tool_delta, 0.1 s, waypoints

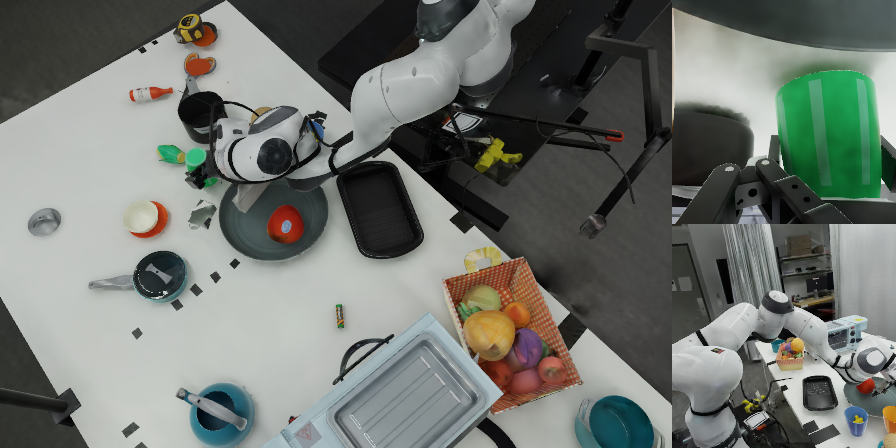R -327 1032 692, -62 67 40, -53 1 -85, 67. Camera 1081, 0 89 46, 100 0 0

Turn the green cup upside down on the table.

R502507509500497502460
